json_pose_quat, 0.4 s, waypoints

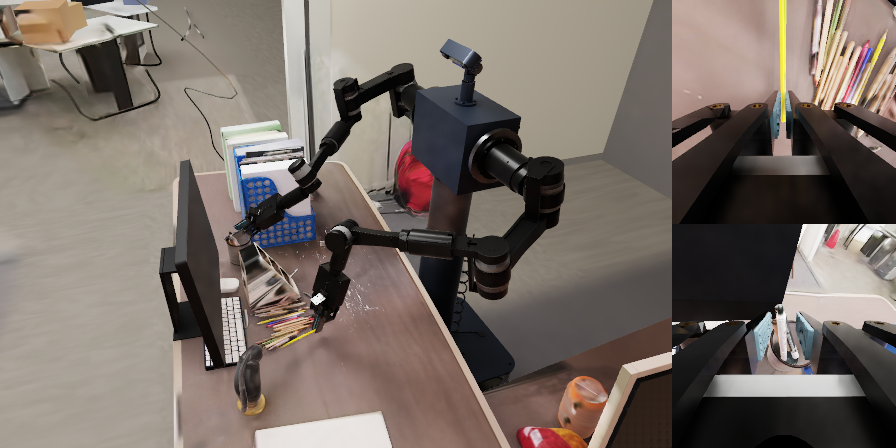R 707 -210 154, 68 -41 -61, -32 -91 25, 28. L 559 223 53, 27 0 -96, 36 -93 10, 5. Camera 868 1242 1154, -28 -78 -56, -94 34 0
{"right": {"position": [0.707, -0.210, 0.154], "rotation": [0.186, 0.892, -0.097, 0.400], "gripper": 0.028}, "left": {"position": [0.559, 0.223, 0.053], "rotation": [0.027, 0.972, 0.188, 0.136], "gripper": 0.005}}

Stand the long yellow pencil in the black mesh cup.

{"right": {"position": [0.696, -0.203, 0.179], "rotation": [0.186, 0.892, -0.098, 0.400], "gripper": 0.038}, "left": {"position": [0.535, 0.225, 0.069], "rotation": [0.060, 0.930, 0.279, 0.233], "gripper": 0.001}}
